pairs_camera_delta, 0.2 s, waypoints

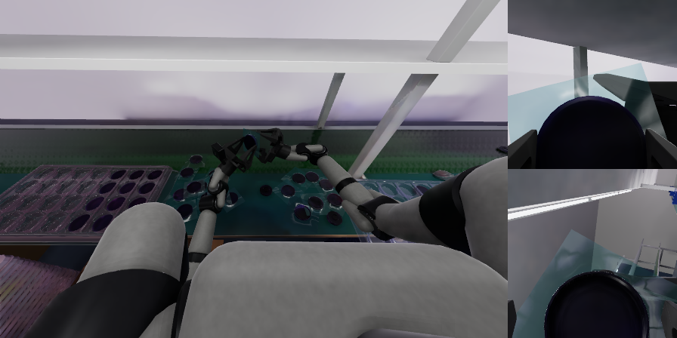R 4 -104 557, -93 -30 -21, -35 58 74, 84. L -20 -91 543, 66 -75 4, 67 57 -47, 61. Base. Camera 556, 1 -69 -72

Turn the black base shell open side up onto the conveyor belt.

R: position x=-5 y=+2 z=-3 rotation rx=-0.3 ry=-0.2 rz=-0.5 grip=+2 | L: position x=+0 y=+0 z=+0 rotation rx=-0.5 ry=-0.5 rz=+0.1 grip=-6 | base forward=+0 left=+0 turn_left=-0.1
